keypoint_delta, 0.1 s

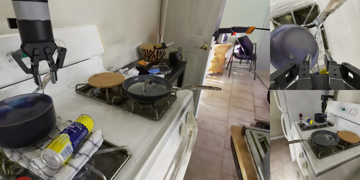R -254 188 441, -4 100 -4, 73 5 68, 30. Camera 379, 0 45 89, 100 0 0

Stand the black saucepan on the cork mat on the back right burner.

R501530500500500500500500501
